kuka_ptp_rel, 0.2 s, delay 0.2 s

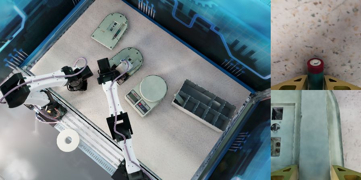R joints 54 143 122 -51 37 58, 401 83 53, 64 -13 -76, -18 -98 2, 28. L joints -21 80 37 -47 0 -57, 182 233 17, 1 0 -100, 59 -81 0, 13. Camera 138 -195 1281, 17 13 -98, 62 -79 0

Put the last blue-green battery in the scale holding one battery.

R: PTP_REL {A1 0.05, A2 0.17, A3 0.01, A4 0.06, A5 0.13, A6 -0.03}
R: GRIP(24.0)
L: PTP_REL {A1 -0.20, A2 -0.06, A3 -0.03, A4 -0.02, A5 0.03, A6 0.72}
L: GRIP(25.8)
